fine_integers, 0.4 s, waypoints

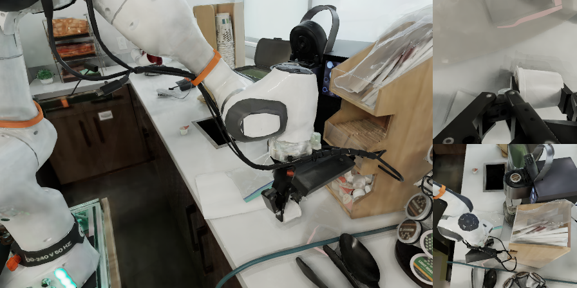R 516 -186 24, 0 0 -100, -100 -9 0, 39. Camera 206 -541 486, 33 80 -49, 90 -42 -9
51602,-18579,2380,-23229,21120,-72,3905

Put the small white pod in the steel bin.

51358,-18191,7958,-23243,21132,68,2806
